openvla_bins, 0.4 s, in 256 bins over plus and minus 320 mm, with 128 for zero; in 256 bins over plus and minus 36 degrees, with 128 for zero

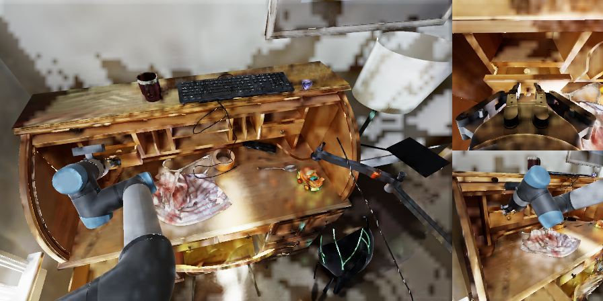R -469 43 845, -16 -13 98, 98 -16 14, 32. Camera 1054, -1 -67 -74

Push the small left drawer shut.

126 122 133 128 128 128 95
